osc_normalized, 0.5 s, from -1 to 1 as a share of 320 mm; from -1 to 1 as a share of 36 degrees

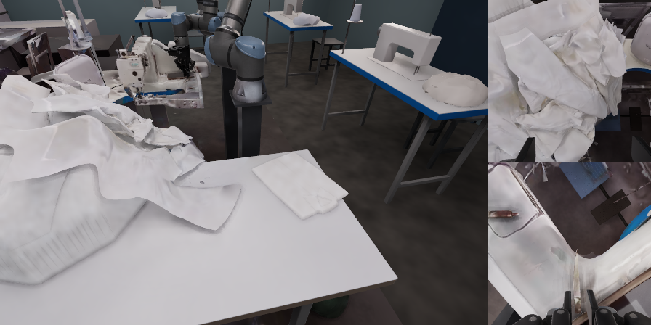R 267 -222 76, 0 -1 -100, 82 -57 0, 18. L 376 361 557, 47 -2 -88, -1 -100 2, 88. Camera 251 1348 616, -17 -77 -62, -98 21 0

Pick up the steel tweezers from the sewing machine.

[0.000, 0.001, -0.017, 0.000, 0.000, 0.000, 0.58, 0.000, 0.000, 0.000, 0.000, 0.000, 0.000, -1.00]
